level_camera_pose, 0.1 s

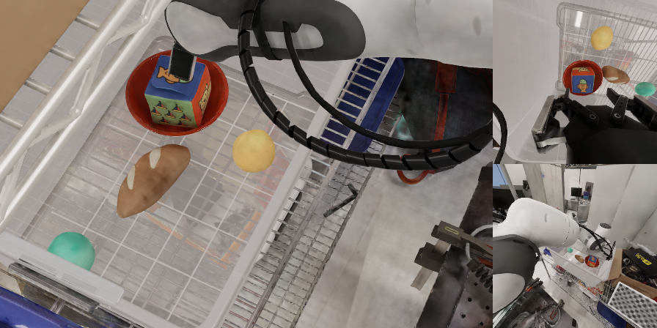R -77 938 686, -16 99 5, -29 0 -96, 88. Camera 1108, 0 88 48, 100 0 0
R481734422484599505471500404088

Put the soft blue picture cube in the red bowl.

R480735422483598505471500404088
